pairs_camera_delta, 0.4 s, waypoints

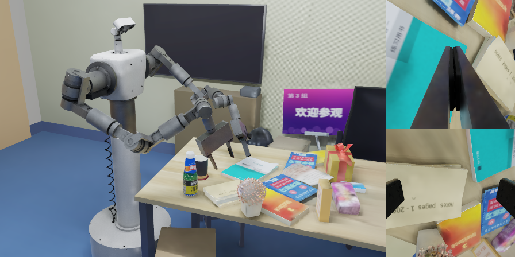R 143 152 1691, 34 82 46, 78 -52 35, 94. L 281 131 1842, 25 91 -33, -36 -23 -90, 0. Camera 877, 0 -94 -34

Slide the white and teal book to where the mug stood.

R: position x=+60 y=+4 z=+98 rotation rx=-7.1 ry=-9.9 rz=-12.5 grip=-1 | L: position x=+76 y=-18 z=+102 rotation rx=+15.1 ry=+13.6 rz=-7.7
